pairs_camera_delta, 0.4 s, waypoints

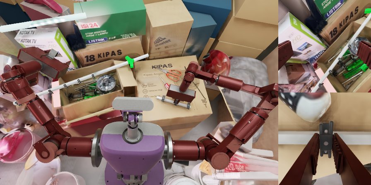R 256 63 1051, -2 48 87, 95 27 -13, 16. L -391 -171 744, 3 -39 92, 84 51 19, 92. Camera 1027, 1 -48 -88

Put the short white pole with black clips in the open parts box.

R: position x=-65 y=-70 z=-55 rotation rx=+3.2 ry=-5.8 rz=-3.2 grip=-16 | L: position x=+0 y=+0 z=+0
